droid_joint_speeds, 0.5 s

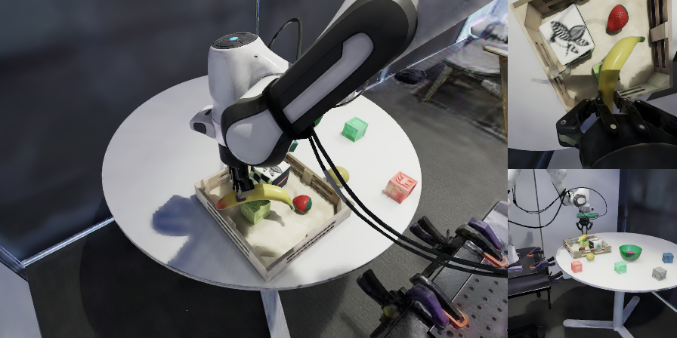R joints 20 34 3 -108 -2 143 -46, 585 243 101, 0 0 -100, -95 32 0, 30. Camera 232 480 607, 55 -44 -71, -61 -79 1

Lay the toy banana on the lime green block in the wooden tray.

[0.00, 0.00, 0.00, 0.00, 0.00, 0.00, 0.00, 1.00]
